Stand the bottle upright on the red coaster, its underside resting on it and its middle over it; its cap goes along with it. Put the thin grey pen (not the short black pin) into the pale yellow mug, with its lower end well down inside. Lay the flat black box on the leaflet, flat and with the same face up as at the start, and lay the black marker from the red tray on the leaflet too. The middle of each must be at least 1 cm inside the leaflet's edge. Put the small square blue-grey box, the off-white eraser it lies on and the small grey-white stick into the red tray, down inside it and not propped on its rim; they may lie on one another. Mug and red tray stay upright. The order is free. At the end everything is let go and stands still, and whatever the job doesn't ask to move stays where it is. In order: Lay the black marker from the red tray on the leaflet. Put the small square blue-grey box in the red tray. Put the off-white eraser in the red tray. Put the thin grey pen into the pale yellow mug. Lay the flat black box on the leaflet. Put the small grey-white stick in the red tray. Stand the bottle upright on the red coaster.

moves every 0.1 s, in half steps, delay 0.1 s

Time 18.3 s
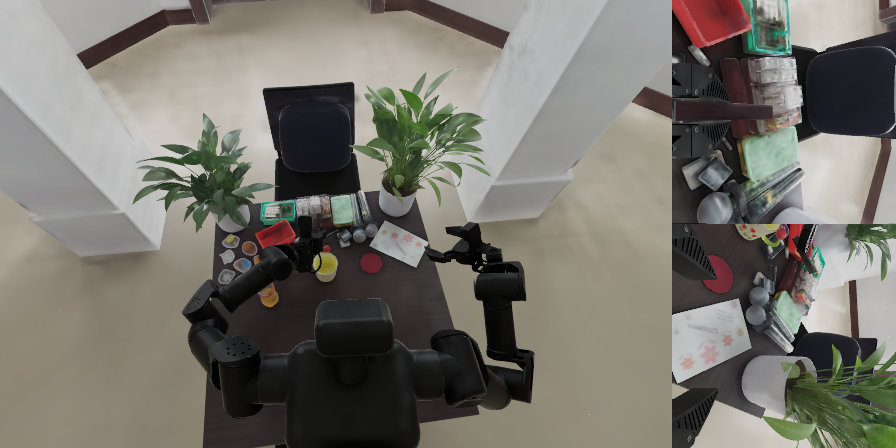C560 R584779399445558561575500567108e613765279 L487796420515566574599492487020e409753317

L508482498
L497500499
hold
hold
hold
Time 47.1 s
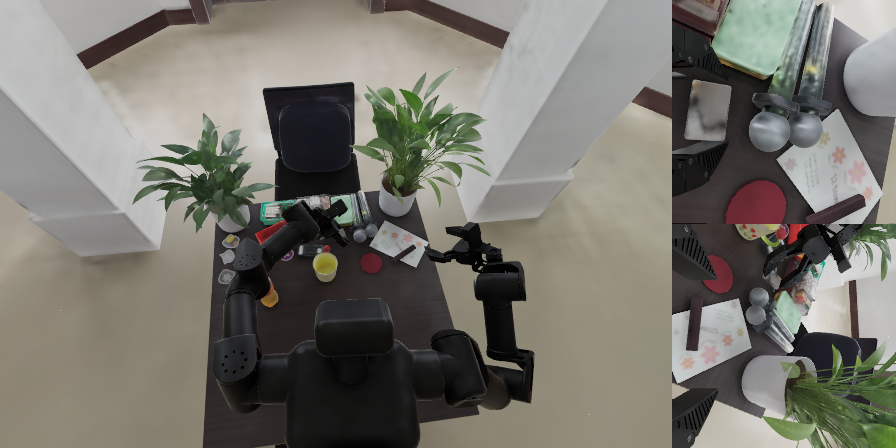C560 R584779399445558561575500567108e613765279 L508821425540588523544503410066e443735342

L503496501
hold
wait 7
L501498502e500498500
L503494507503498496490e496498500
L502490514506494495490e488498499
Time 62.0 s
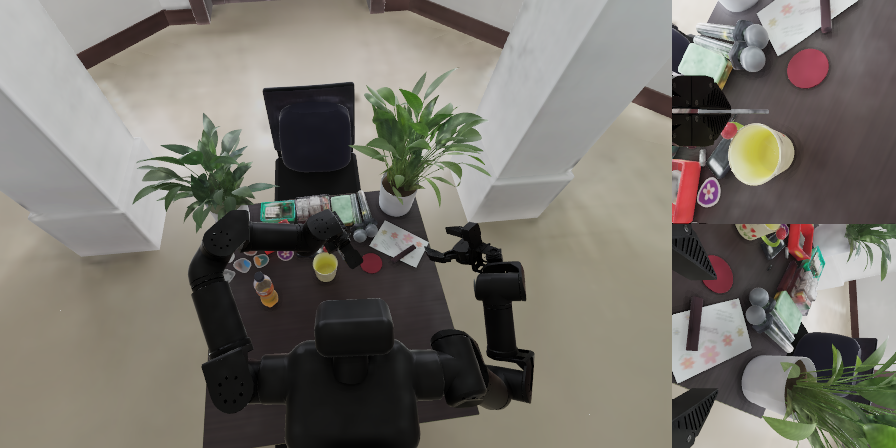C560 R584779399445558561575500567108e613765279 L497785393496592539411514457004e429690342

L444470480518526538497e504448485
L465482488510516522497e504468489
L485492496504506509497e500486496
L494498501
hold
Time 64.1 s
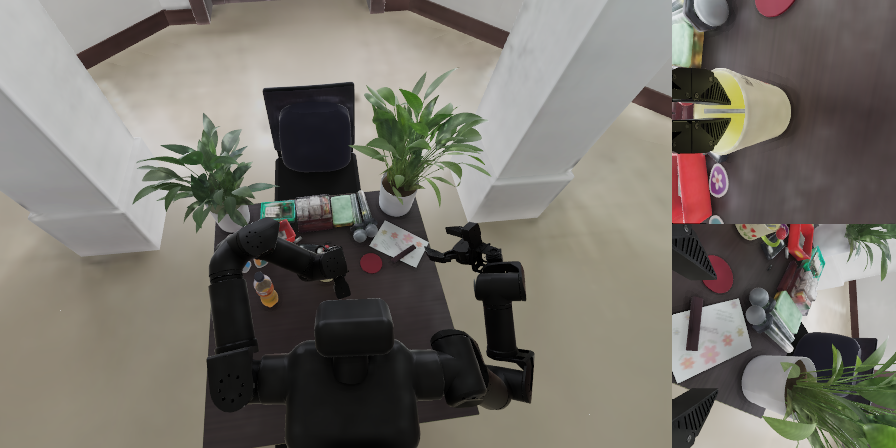C560 R584779399445558561575500567108e613765279 L489811390485587548405500470016e440697346

hold
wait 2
L500484500
L500470500
L500466500500500500540
L502472499500500500540e476502496
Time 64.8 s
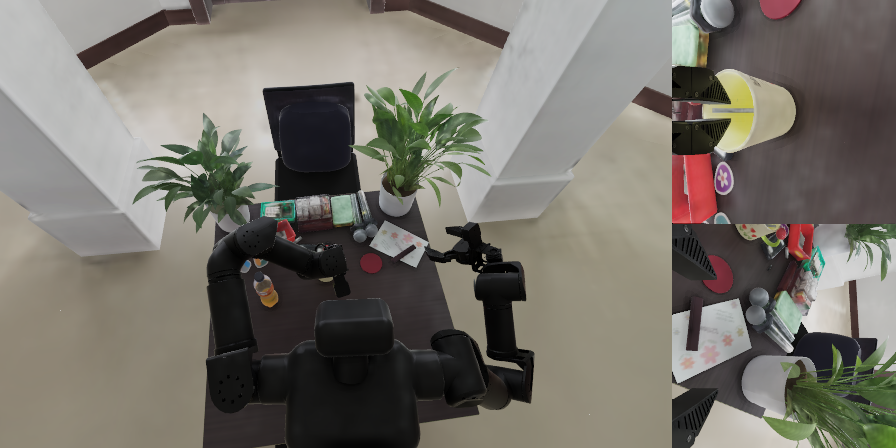C560 R584779399445558561575500567108e613765279 L489806390485586548405500470024e438695345

L501486497500500500540e479510499
L505500496499500498539
L504502494499502498528
L503500496499500498517
L501500497500500500507
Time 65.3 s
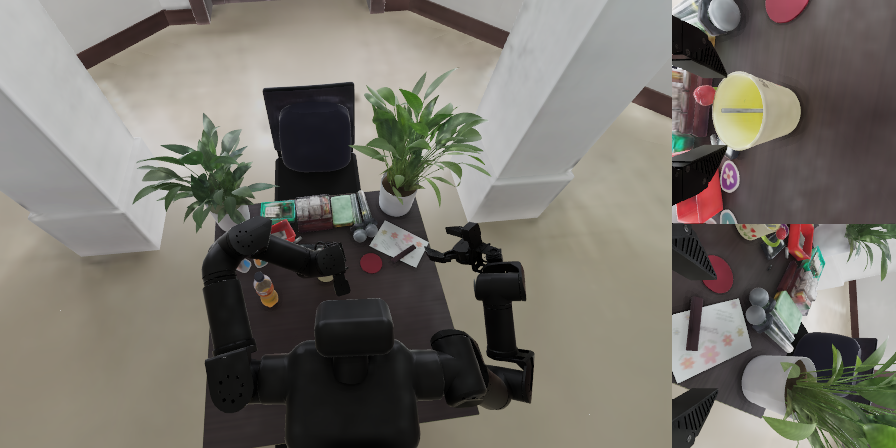C560 R584779399445558561575500567108e613765279 L489805390485586548405501470080e436695345

hold
hold
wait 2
L503500505496492495500e494506501
L505498520489472481500e478524500
L504494540479446466500e454546495
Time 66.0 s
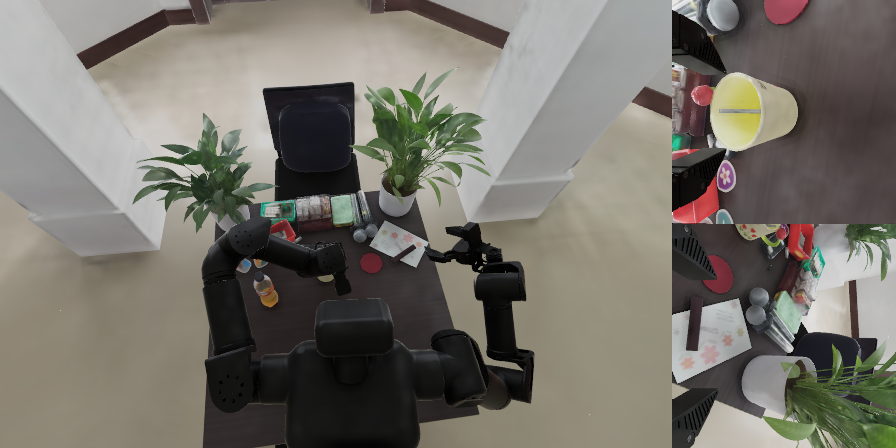C560 R584779399445558561575500567108e613765279 L490805391486589543408504462082e433699344

L496488557470426450500e438562490
L481482568465414439500e427570481
L459474577465412435500e425570472
L441472572468418438500e430562469
L437474563475432448500e443548469
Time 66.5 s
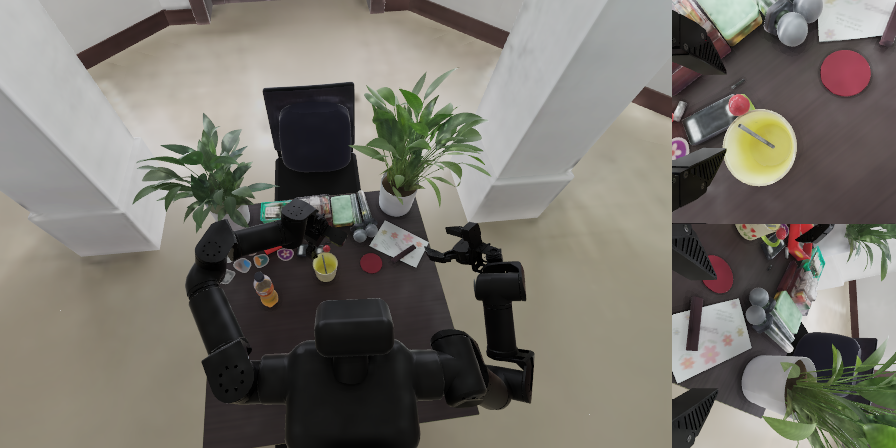C560 R584779399445558561575500567108e613765279 L484801403511598514455518412082e419711341

L453480542485458467500e468530480
L478492519494482487500e488512493
L498496505
hold
hold
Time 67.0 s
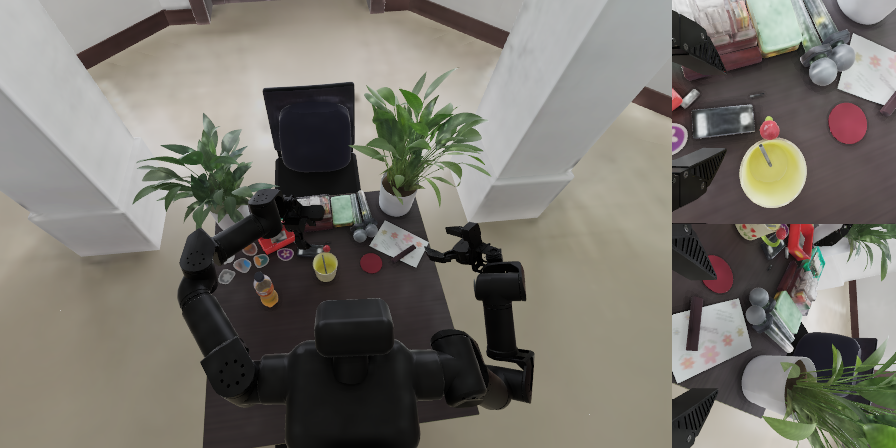C560 R584779399445558561575500567108e613765279 L477798410527596510483515403082e412720336

hold
L504532503497490488500e500522496
L500604509488466466500e498572486
L475668507482444453500e497608470
L453654504484446466500e495594467
L466580498492472488500e498546481
L494514501499494498500
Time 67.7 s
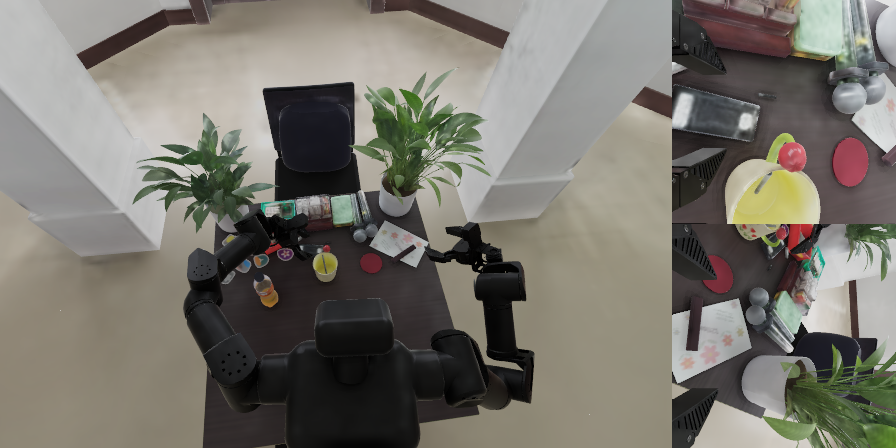C560 R584779399445558561575500567108e613765279 L473825412547587515518507402082e412733333

L504496503
hold
hold
hold
hold
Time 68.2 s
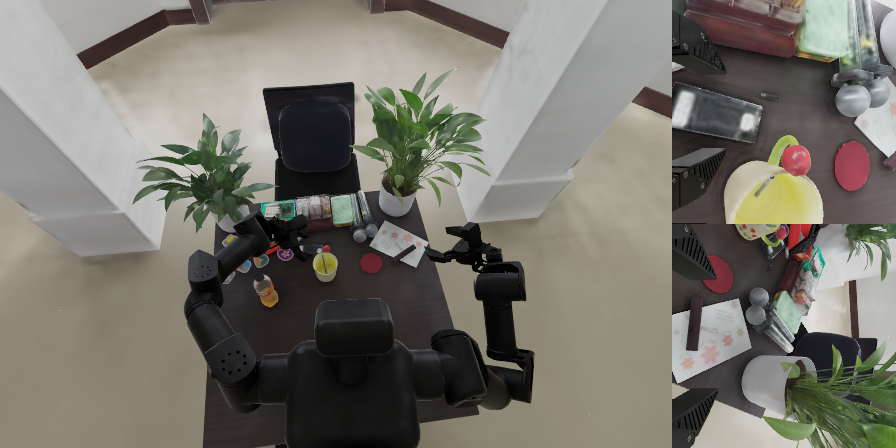C560 R584779399445558561575500567108e613765279 L474825412548587515518507402082e412734332

L497516499502502499500
L498532496
L498532492
L500522496498502501500
L500514500
L499510498498500501460
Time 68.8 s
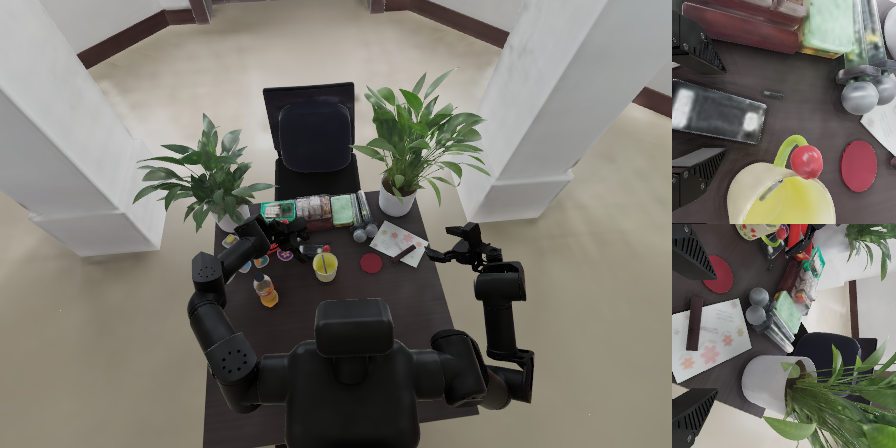C560 R584779399445558561575500567108e613765279 L474829412548586515517507402082e414736332

L497506495498500501460
L500504496500500500463
L501504497500500500480
L501504497500502500487
L500504496500500500487
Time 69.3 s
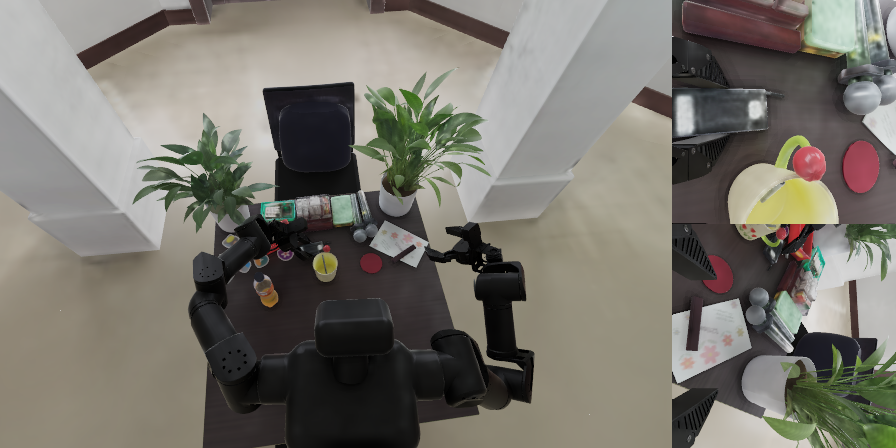C560 R584779399445558561575500567108e613765279 L473830412548586515517507402052e414736332

L499504498500500500487
L488482494
L476462491
L481464498
L500478504
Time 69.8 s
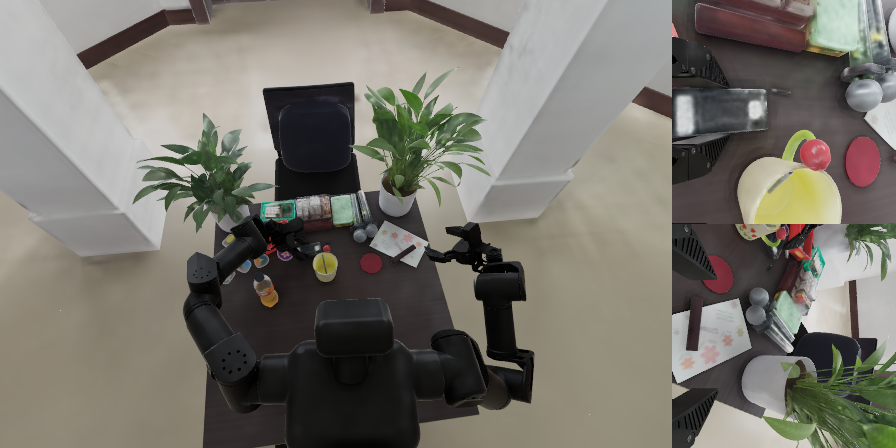C560 R584779399445558561575500567108e613765279 L469826410547587514517507402052e411735331

L508492503
L504492505
L504492505
L503492505
L502494504
L503496501
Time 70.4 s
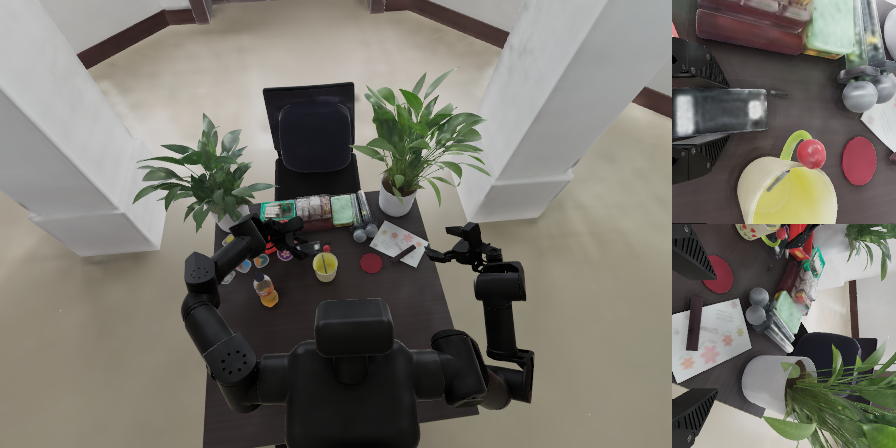C560 R584779399445558561575500567108e613765279 L470825410548587514517507402052e410734331

hold
hold
hold
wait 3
L502484508505494496490e488488497
L501454517511482490490e463466487
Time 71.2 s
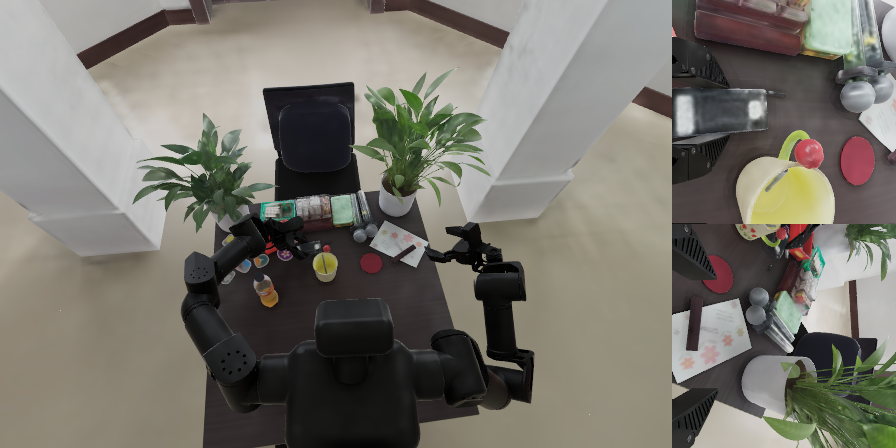C560 R584779399445558561575500567108e613765279 L471824411549585517519508402052e409733330

L494450512511480490490e456462481
L497474499505492496490e475478490
L501498493
L503504496
hold
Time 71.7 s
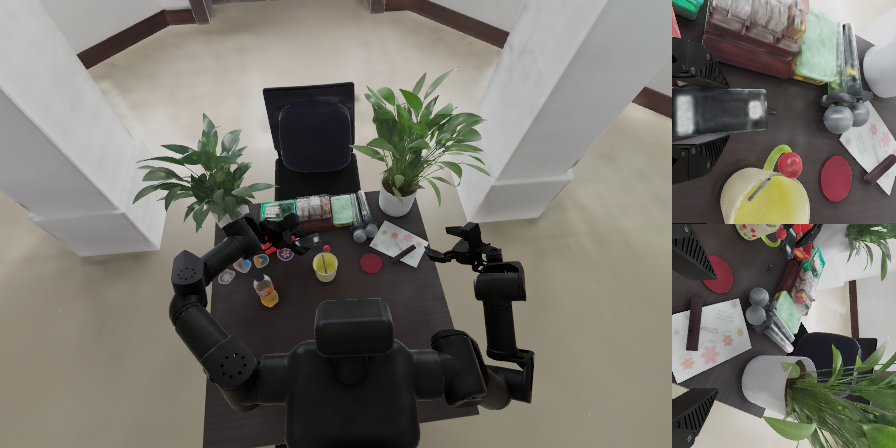C560 R584779399445558561575500567108e613765279 L470817413551582525528512405052e404728328

hold
hold
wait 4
L548452535509498496490e514488516
L640360586524494484490e544466541
L676324592530496479490e554456550
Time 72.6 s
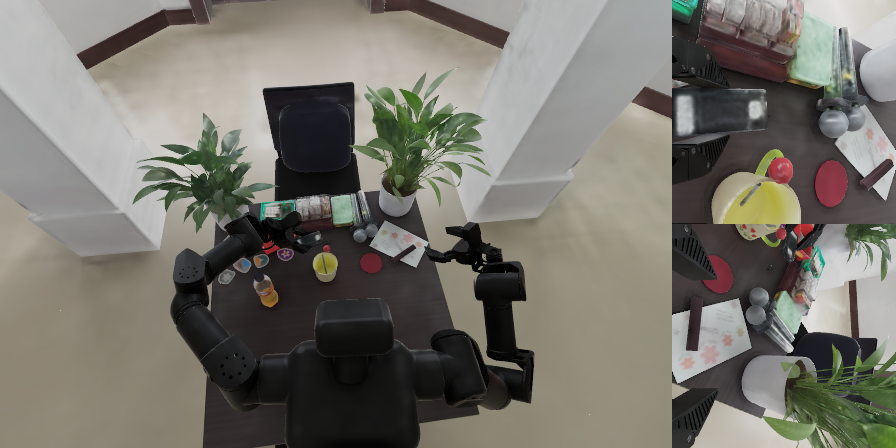C560 R584779399445558561575500567108e613765279 L481808421553579532532516407052e406727330

L605390543519502489490e531472528
L515478508
L492504502
hold
hold
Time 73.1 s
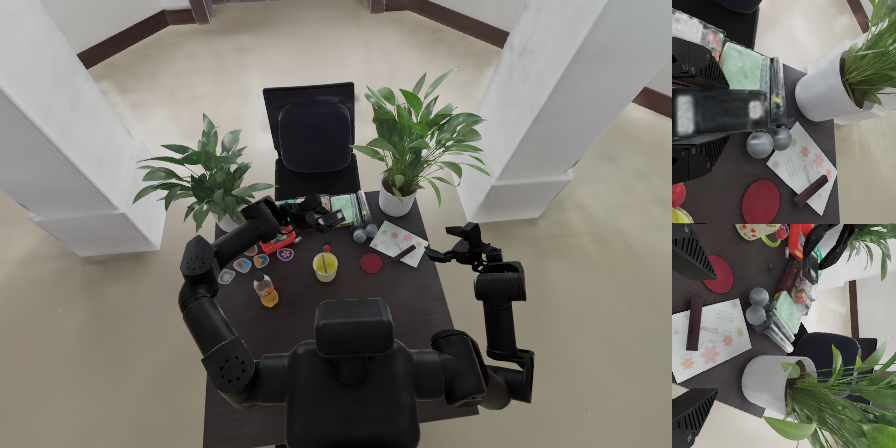C560 R584779399445558561575500567108e613765279 L494794426557573538532522408052e415724336

L525510501499498498490e514510507
L597532503499494489490e554532521
L684556492499490478490e601558532
L739572467496486473490e634578527
L740572446493482475490e643582512
L703560437490482478490e629570497
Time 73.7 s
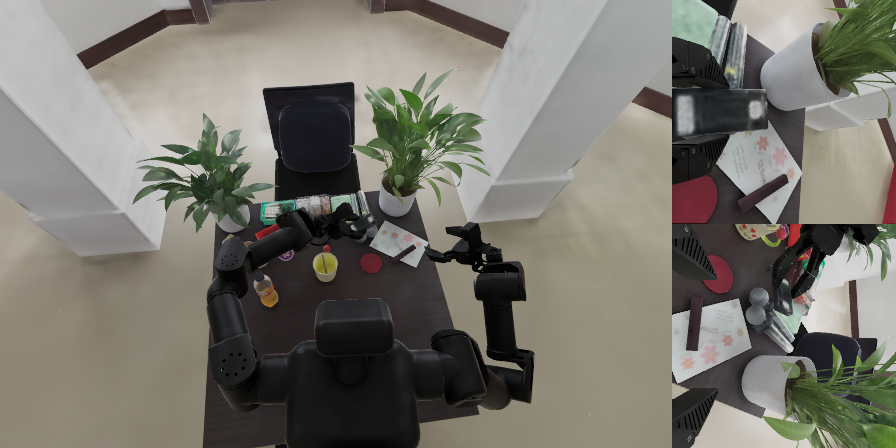C560 R584779399445558561575500567108e613765279 L532804424563565543544517412052e431733340

L630538452491488486490e584544491
L549518481496494495490e535518495
L504504503
L494500505
hold
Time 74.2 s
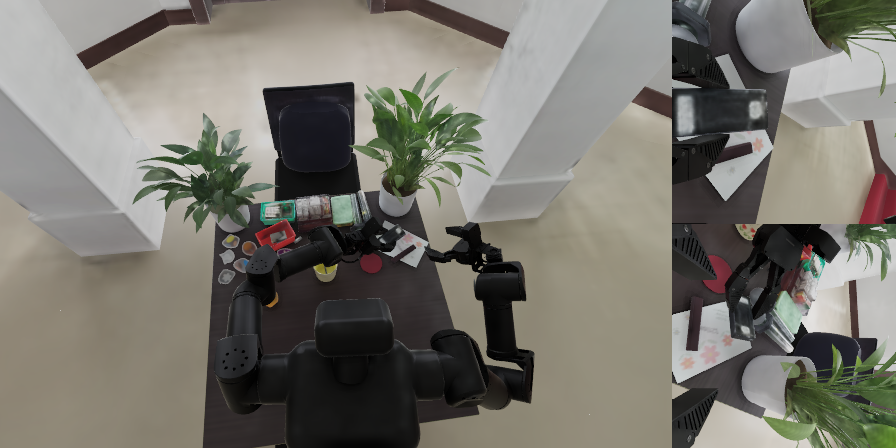C560 R584779399445558561575500567108e613765279 L554811416565561545551509414052e447742340

hold
hold
hold
L504514503e509510496
L503548505e528532485
L501582502e543548473
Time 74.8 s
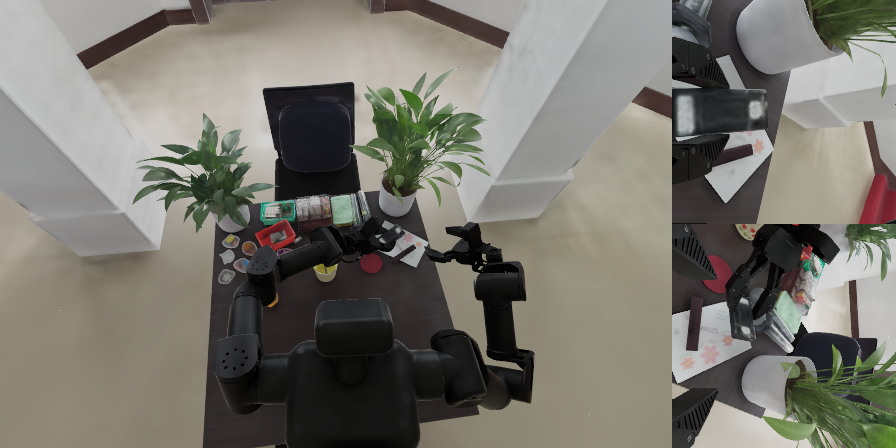C560 R584779399445558561575500567108e613765279 L555813417565561545551509414052e448743339

L496580495e536542474
L496542495e518520487
L498510501
hold
hold
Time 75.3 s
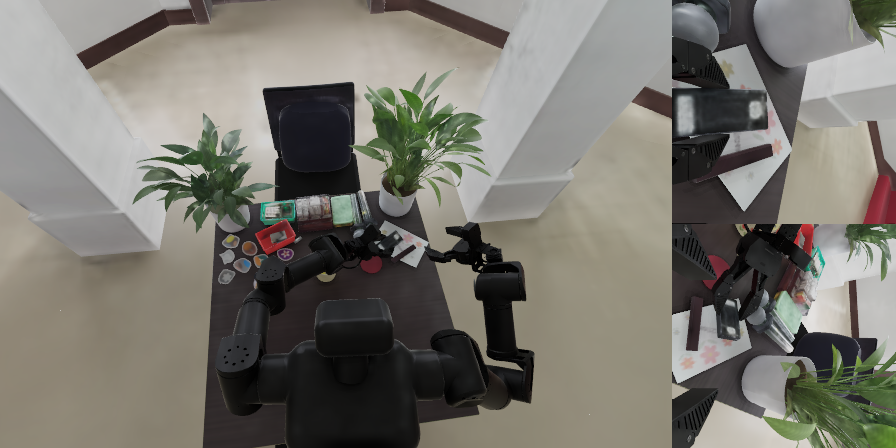C560 R584779399445558561575500567108e613765279 L554824417565562545551509415052e454749335

hold
L501500502500500500521
L500500500500500500521
L500500500500500500518
L500500500500500500508
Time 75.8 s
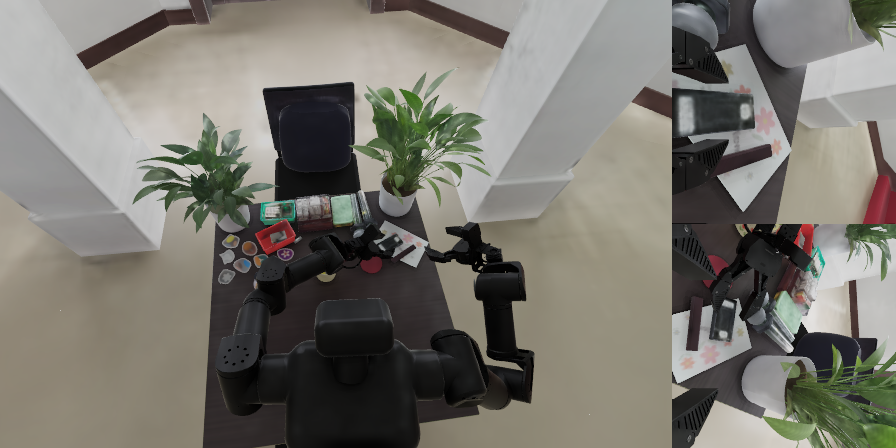C560 R584779399445558561575500567108e613765279 L555824417565561545551509415070e454749335

hold
hold
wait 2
L500486500
L500472500
L501464502500500500478
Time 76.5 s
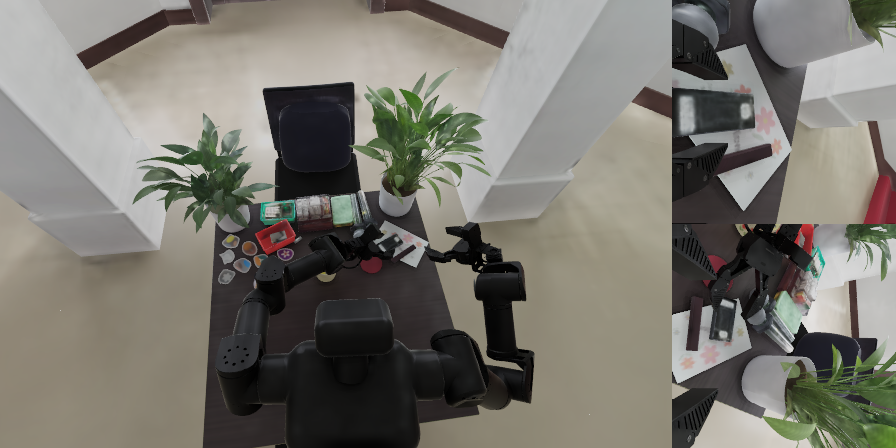C560 R584779399445558561575500567108e613765279 L554823417564562545551509415071e453749336

L501468502500500500478
L502482499499500498482
L500492500499500498493
hold
hold
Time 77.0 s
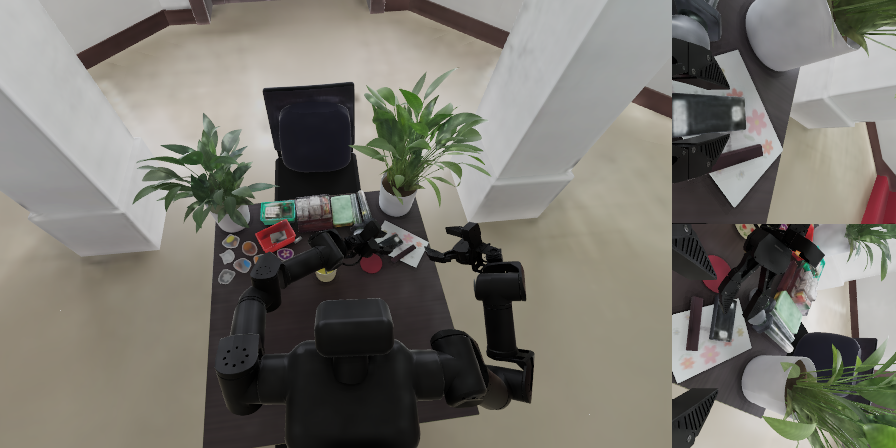C560 R584779399445558561575500567108e613765279 L554818417565562545552509415050e450745338

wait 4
L492490506503506505500e494488507
L463466520509518518500e477458522
L418434541514528533500e457422536
L376410556515528546500e444394540
L356396559512522549500e443384534
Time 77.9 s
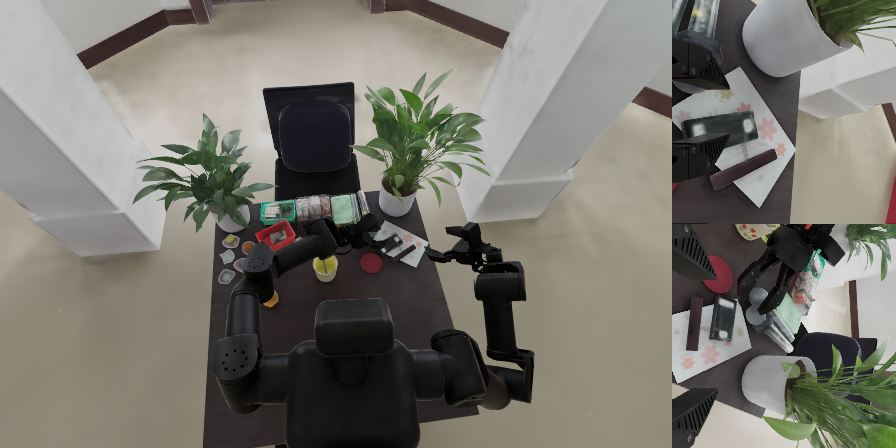C560 R584779399445558561575500567108e613765279 L539808422558572538533522408050e444735342

L366402548509516542500e452396520
L405430534507508528500e469430508
L459470515504502514500e488470503
L494496501
L501504497
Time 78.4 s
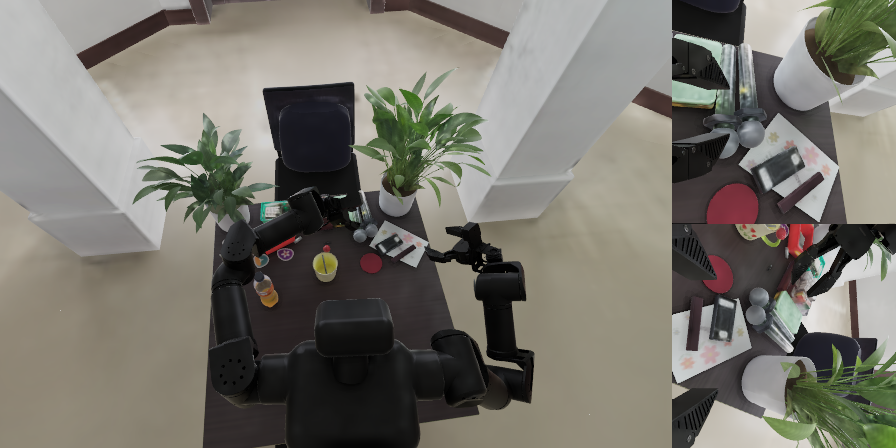C560 R584779399445558561575500567108e613765279 L520794429544581538521531407050e436719345

hold
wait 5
L486512504497500504500e504504500
L453540513493498512500e513514500
L406574522485492525500e524526500
L363600518479486534500e532536498
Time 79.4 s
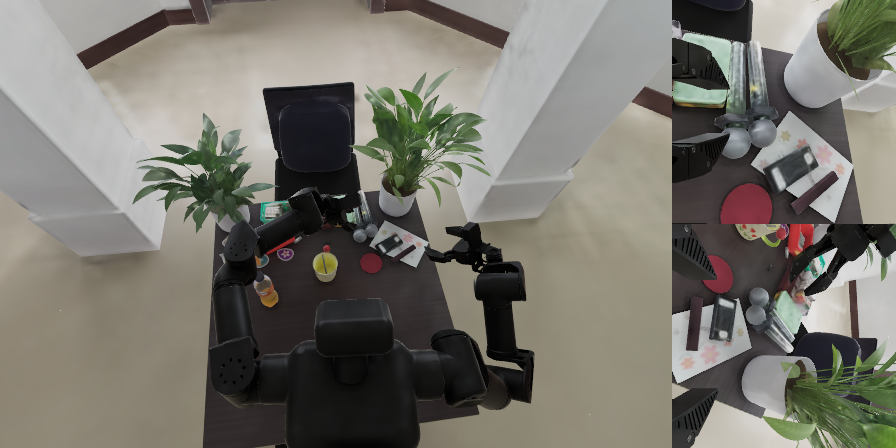C560 R584779399445558561575500567108e613765279 L511802431535587534519529406050e439722345

L338608504471482538500e538542495
L326606483468478540500e539544493
L337588464468476535500e536540492
L369566456472478529500e530532493
L417538469482484517500e520520495
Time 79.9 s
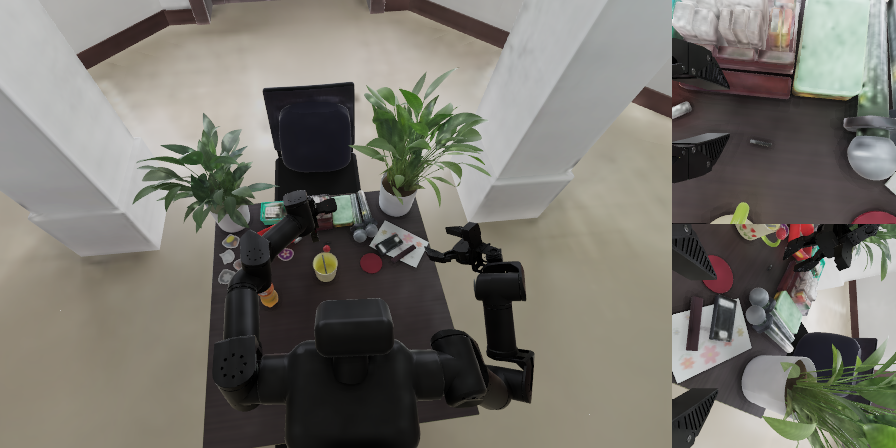C560 R584779399445558561575500567108e613765279 L474823427503599514526513404050e446730344

L469516486492494506500e507508497
L492502497
hold
hold
hold
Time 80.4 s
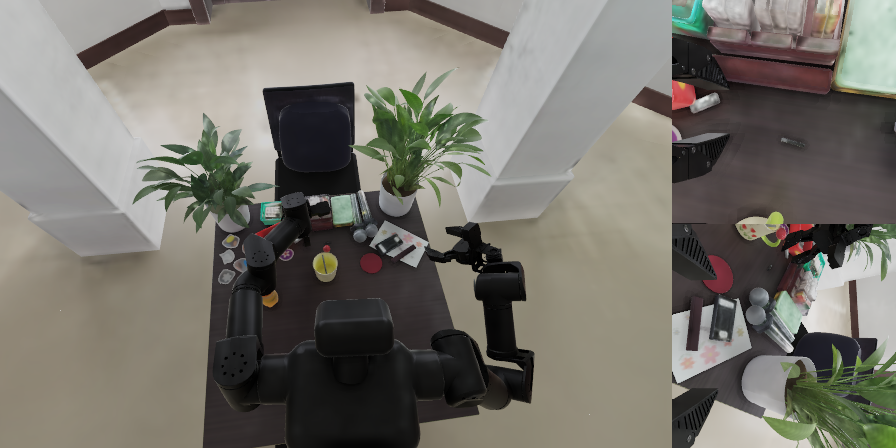C560 R584779399445558561575500567108e613765279 L467826424497600508529509405050e449732344

hold
L487516500
L478530500500502500500
L479528497
L488516497
L496510500
L494510501
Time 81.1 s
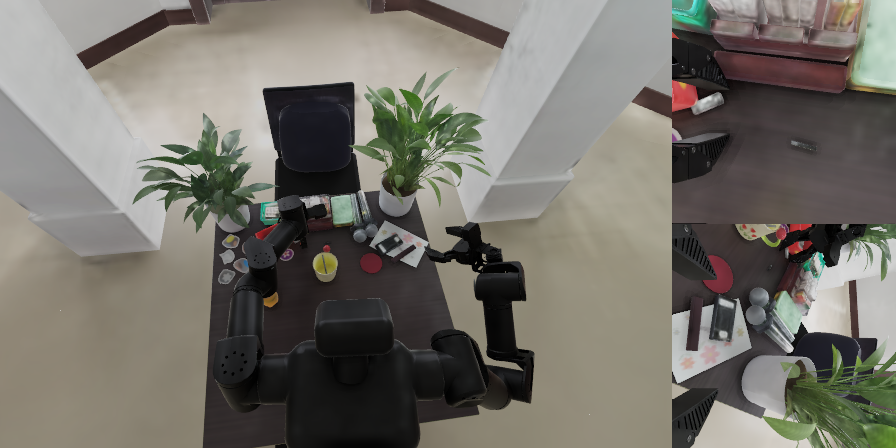C560 R584779399445558561575500567108e613765279 L464831424497600508529509405050e450734343

L495508498e495506498
L495506498500500500460e488504499
L501504497499500498460
L502502499502500499460
L499500498502500499475
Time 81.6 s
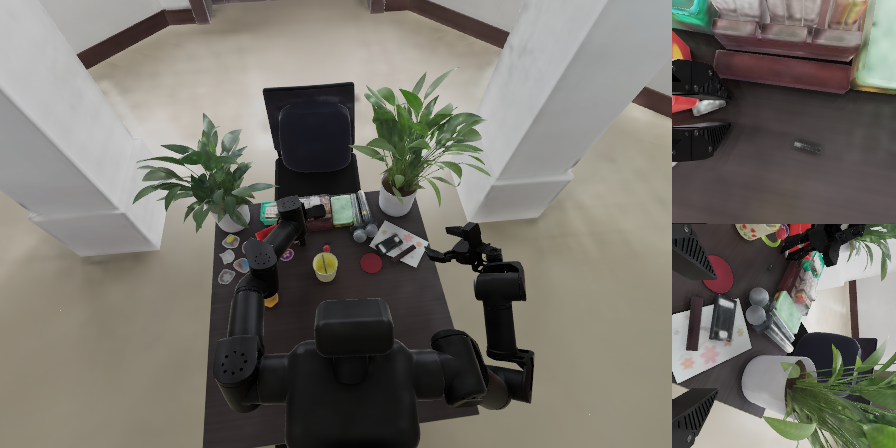C560 R584779399445558561575500567108e613765279 L463831423497600508528508405012e450735343

L500500500500500500488
L500500500
hold
L496502500
hold
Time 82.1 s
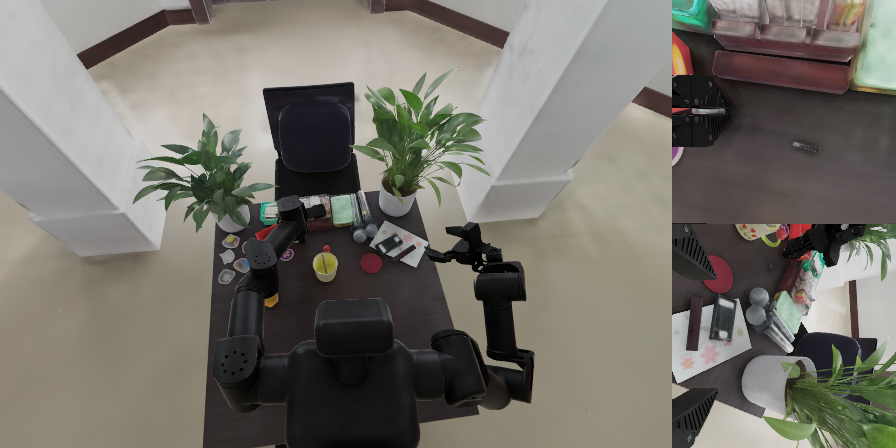C560 R584779399445558561575500567108e613765279 L464831424498600508528508404005e450735343

Le487500500
L502490495e467496500
L511480490e453490503
L518472491
L523470492
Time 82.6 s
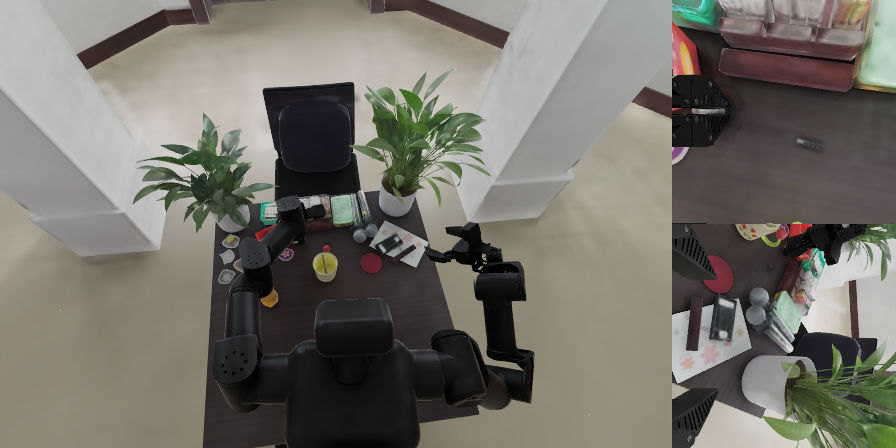C560 R584779399445558561575500567108e613765279 L464828422497600508529508405005e445734343

L512482497
L507492501
L504498500
L504498500
hold
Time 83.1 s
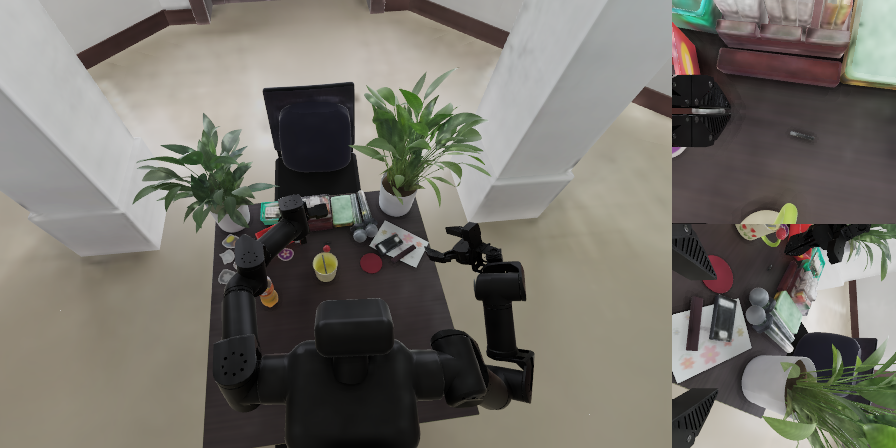C560 R584779399445558561575500567108e613765279 L466826421497600508528508404005e441732343

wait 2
L507470497497496493496e484486503
L523418487488488479496e466462507
L528398489486488476496e464454508
L518436500496496486496e482472504
L507484501
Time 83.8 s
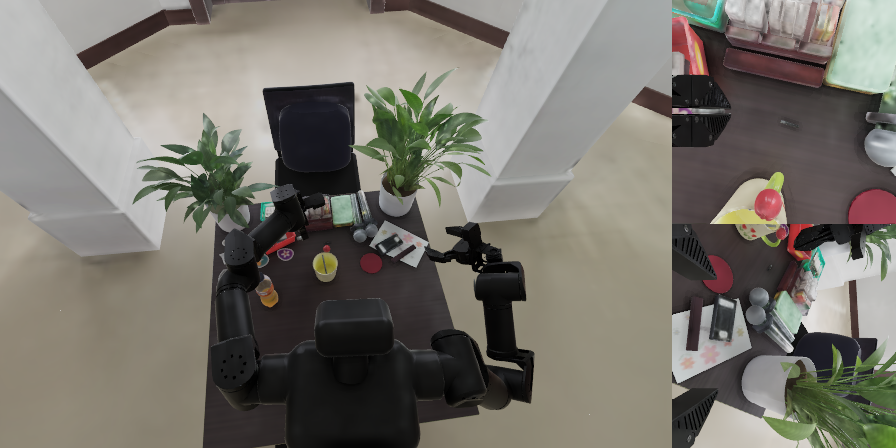C560 R584779399445558561575500567108e613765279 L470812419509600501535498406005e437727344

hold
hold
hold
L449492518503490507496e494492501
L352472548510470522496e476476500
L318458555513462527496e471470500
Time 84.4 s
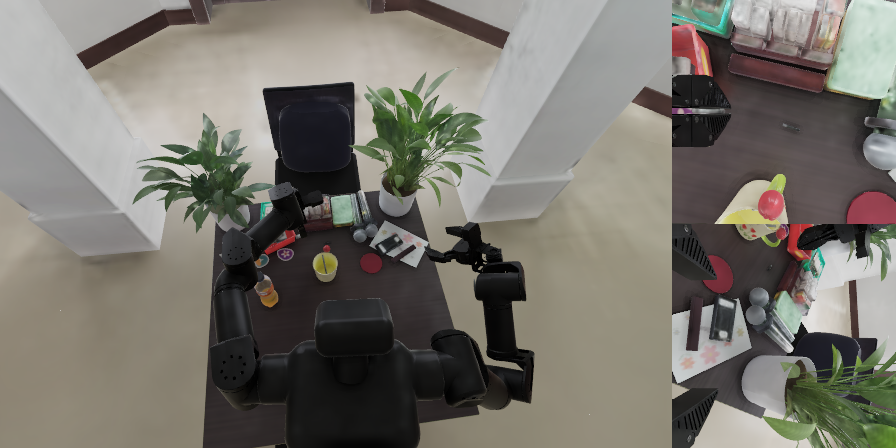C560 R584779399445558561575500567108e613765279 L458810422503600504542502409005e435725344

L392470529508478516496e482482500
L477492507
hold
hold
hold
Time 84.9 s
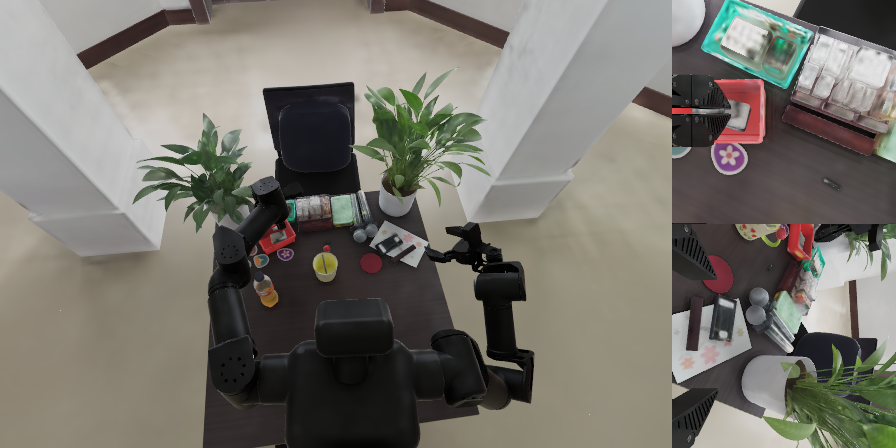C560 R584779399445558561575500567108e613765279 L445807426496600508550509414005e434724344

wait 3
L501518502e509510500
L501556506e533532500
L498590501e549550497
L496584491e538544495
L493544490e514520496
L496510497
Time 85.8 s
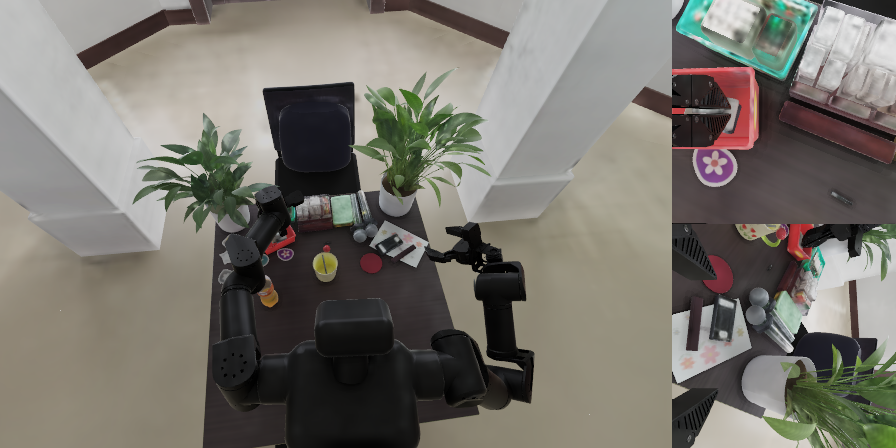C560 R584779399445558561575500567108e613765279 L444822426495600507550509414005e441730344

L500498500
L501496502
L502496504
L502496504
L501498502
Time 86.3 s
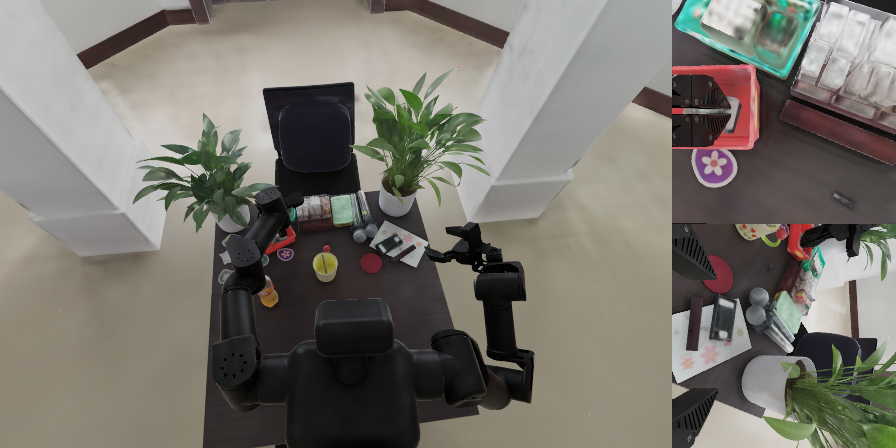C560 R584779399445558561575500567108e613765279 L444822426495600507550509414005e441730344

hold
L500500500500500500514
L500500500500500500512
L500500500500500500510
hold
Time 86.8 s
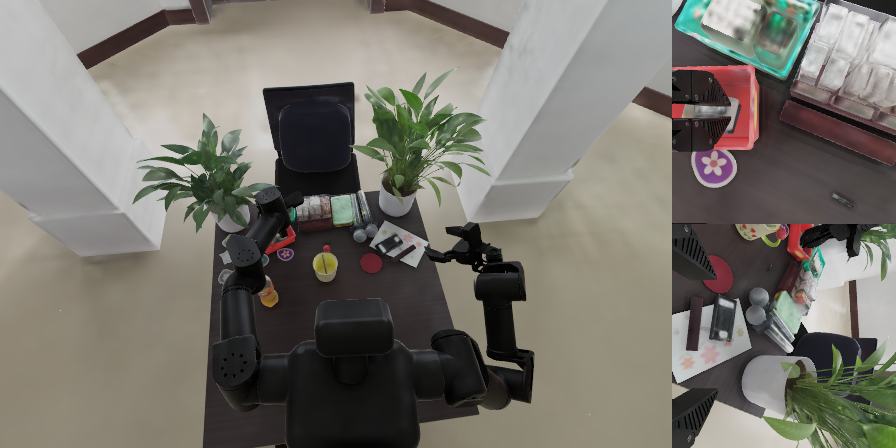C560 R584779399445558561575500567108e613765279 L444822426495600507550509414014e441730344

hold
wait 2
L500486500
L500470500
L501466502500502500540
L503472501500502500540
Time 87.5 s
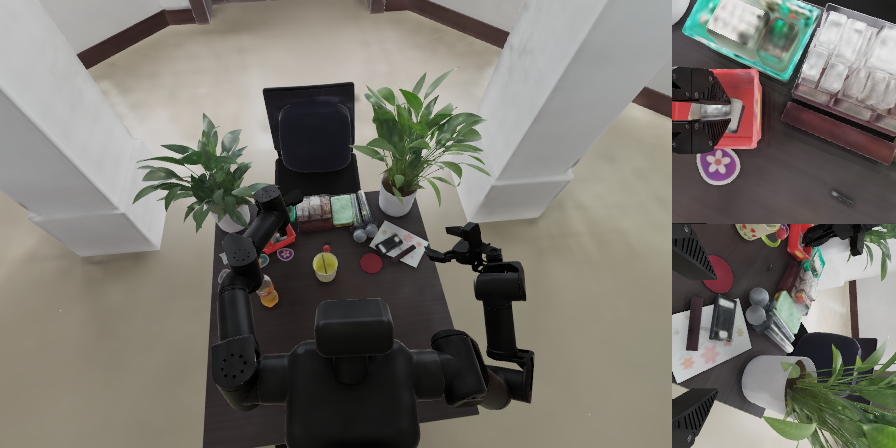C560 R584779399445558561575500567108e613765279 L444817426495600507550509414023e438728344

L500486500500500500540
L500496500500500500540
L502502499500500500540
L500500500500500500540
L500500500500500500531
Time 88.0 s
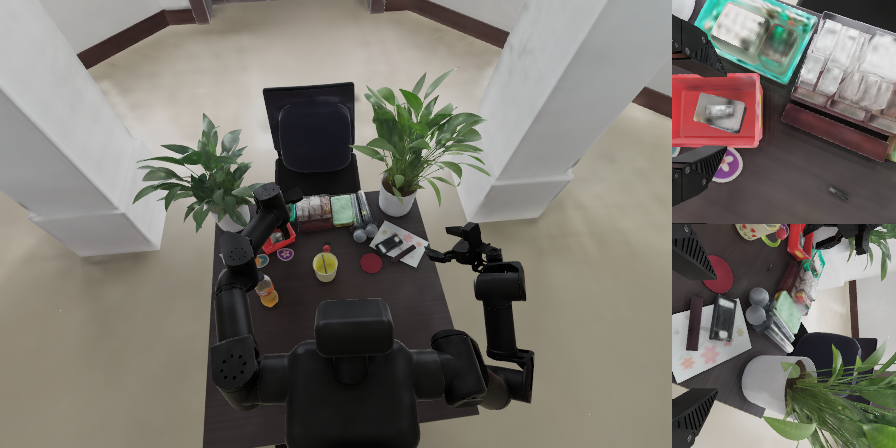C560 R584779399445558561575500567108e613765279 L444815426495600507550509414083e437727344

L502502499500500500519
L502502499500500500509
hold
hold
hold
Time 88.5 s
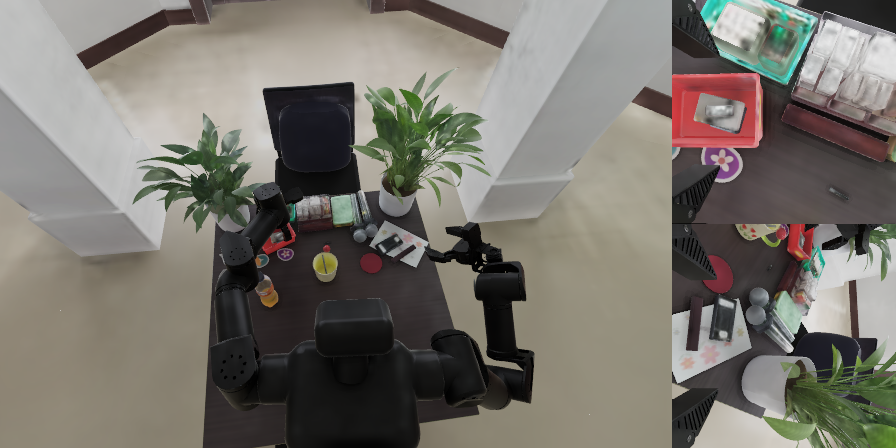C560 R584779399445558561575500567108e613765279 L444815426495600507550509414108e436727344

L500498496500502500500e490500498
L498492487498508505500e478502495
L493480481496514511500e468504493
L500472480498516510500e464506490
L500470487502514508500e464506488
L500478491503508505500e474504492
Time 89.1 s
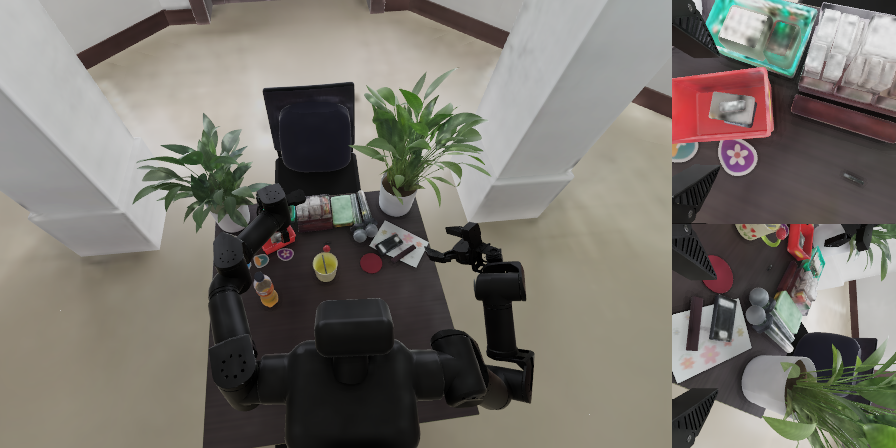C560 R584779399445558561575500567108e613765279 L443810423488599507541511409108e430728342

L502490495e489502496
hold
hold
hold
hold
hold
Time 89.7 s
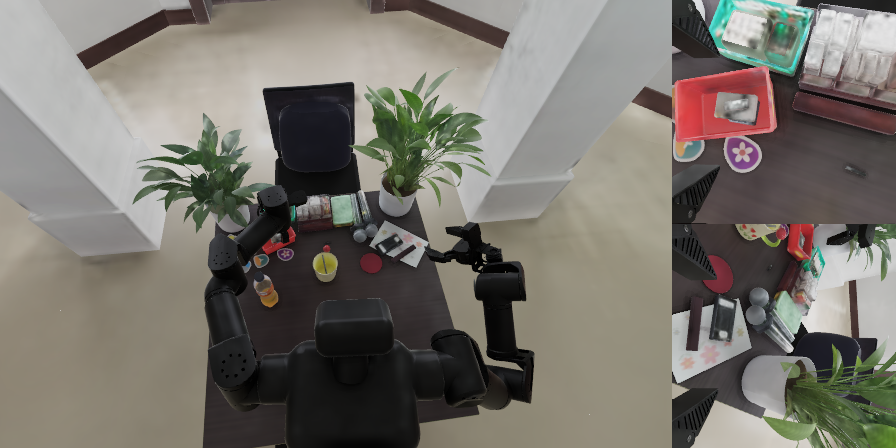C560 R584779399445558561575500567108e613765279 L443809422488599508539512409108e427727341

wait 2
L496488506503504501500e496492500
L486456518507512501500e475472499
L472412531512522501500e448442493
L459376530516532501500e426416484
L453360513517538503500e409402466
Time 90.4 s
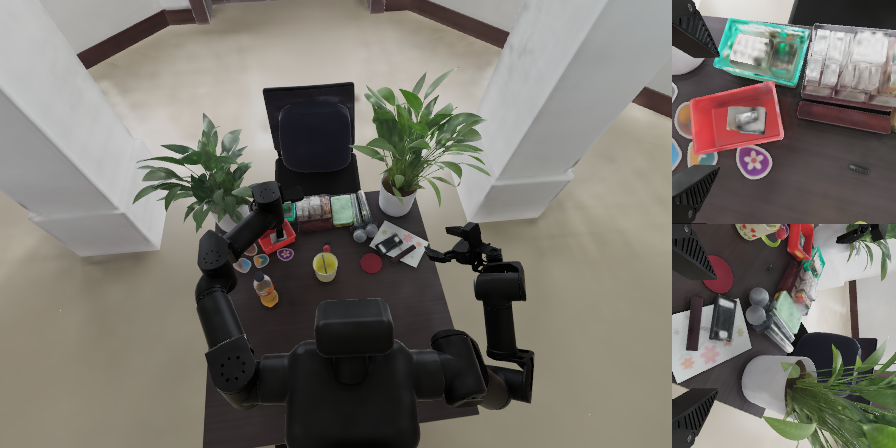C560 R584779399445558561575500567108e613765279 L439795426489598516526518405108e417718338

L455362484515540499500e399398446
L468378451511540495500e399402426
L478396420506538490500e402416409
L499420399504538485500e414436401
L518438392502534481500e426456400
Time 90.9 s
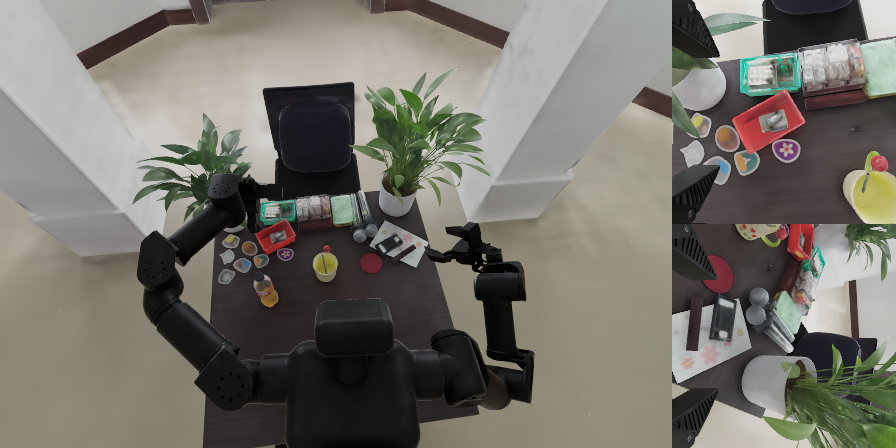C560 R584779399445558561575500567108e613765279 L432767412504597525494525403108e395699322

L531456397501530479500e443474412
L534468418502524481500e459488431
L524482447501514488500e476496458
L512490479500504496500e492498484
L505496496
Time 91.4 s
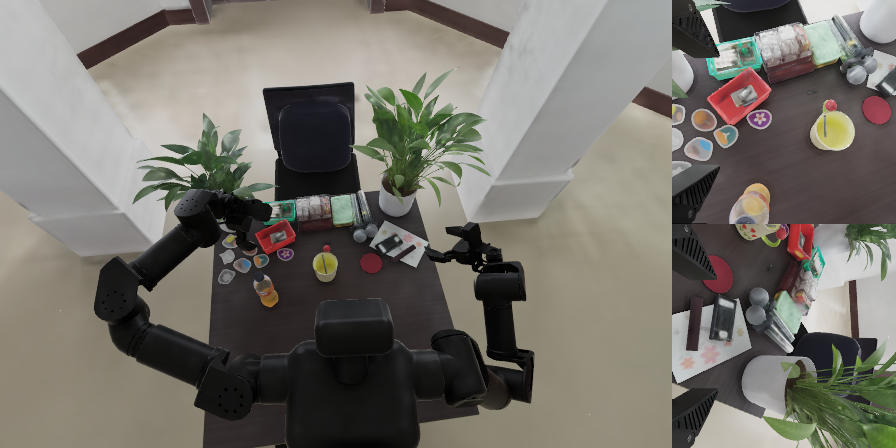C560 R584779399445558561575500567108e613765279 L437761395520595524482527406108e384694306

hold
hold
hold
L497506495499500498500e498502496
L483530479492500493500e491508486
L468560455482498484500e484518476
